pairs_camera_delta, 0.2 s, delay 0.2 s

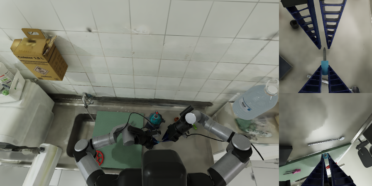R 166 327 1050, -53 67 52, 7 65 -76, 15. L 123 347 1066, 73 36 59, 12 77 -62, 13. Camera 1170, -1 -48 -88

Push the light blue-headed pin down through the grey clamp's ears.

R: position x=+8 y=-13 z=-7 rotation rx=+0.5 ry=+0.2 rz=+0.2 grip=-1 | L: grip=-13
